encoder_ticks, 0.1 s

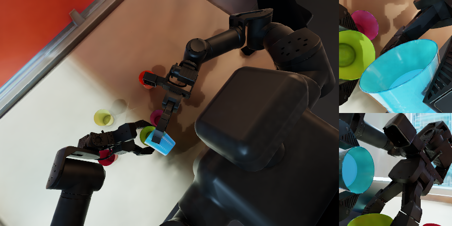R joints -36 -48 60 -124 -143 39 -3, 185 122 259, -31 95 -1, 3 0 -100, 73. L joints -72 75 -87 -131 28 12 -68, 223 115 136, -36 -53 -77, -82 57 -1, 75. Camera 138 111 824, 13 -16 -98, -77 -63 0
1642,1503,2735,643,420,2492,2009,73,1225,2898,1061,553,2370,2187,1275,75

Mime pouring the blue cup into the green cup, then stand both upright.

1656,1482,2724,611,501,2485,2032,58,1234,2914,1057,550,2376,2195,1297,58
